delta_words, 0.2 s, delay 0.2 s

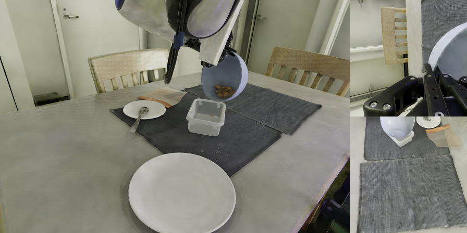R 162 108 606, 75 37 55, -32 93 -20, 6. Camera 323, 2 47 88, 100 -5 0

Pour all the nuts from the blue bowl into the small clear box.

R left 35 down 6 near 21 tipaway 9 tipright 14 close 5
